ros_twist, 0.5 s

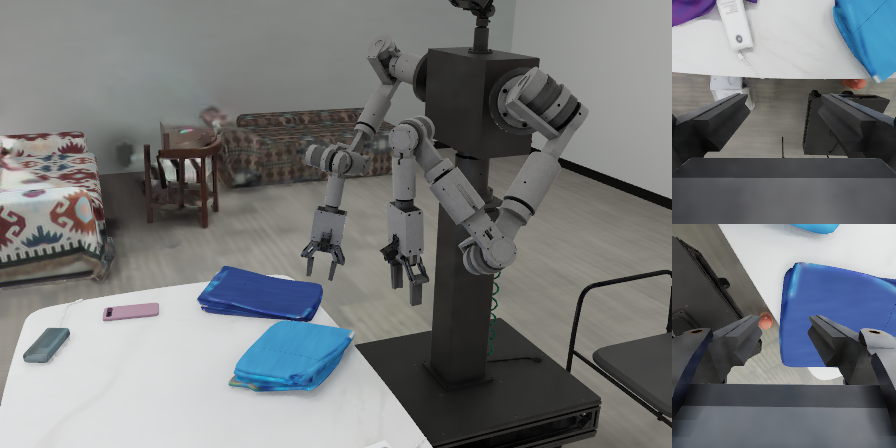R 399 -58 119, 15 -7 -99, 89 -43 16, 53. L 385 485 297, -5 2 -100, 1 -100 -2, 74. Camera 982 1677 946, -32 -88 -34, -94 34 0

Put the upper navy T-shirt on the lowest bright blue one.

right_twist: {linear: {x: -0.001, y: -0.028, z: 0.000}, angular: {x: 0.05, y: 0.10, z: -0.34}}
right_gripper: {position: 0.055}
left_twist: {linear: {x: 0.000, y: 0.000, z: 0.000}, angular: {x: 0.00, y: 0.00, z: 0.00}}
left_gripper: {position: 0.074}
